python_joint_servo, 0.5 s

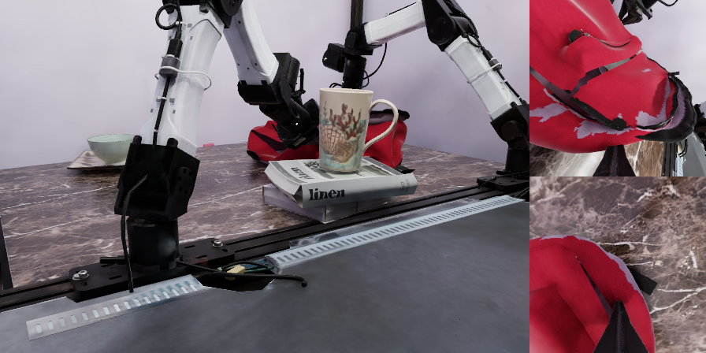R joints 12 130 114 -59 8 20, 503 -341 72, 27 -9 -96, -21 -98 3, 0. L joints -55 118 71 16 16 -35, 285 -79 85, 25 -83 -50, -57 -54 61, 0. Camera -552 563 269, 83 -49 -25, -51 -86 -1
right.servo_j([0.215, 2.273, 1.996, -1.028, 0.141, 0.347])
right.gripper.move(0.000)
left.servo_j([-0.952, 2.068, 1.232, 0.283, 0.276, -0.612])
left.gripper.move(0.000)

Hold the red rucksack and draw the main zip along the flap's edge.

right.servo_j([0.215, 2.228, 2.147, -1.247, 0.125, 0.348])
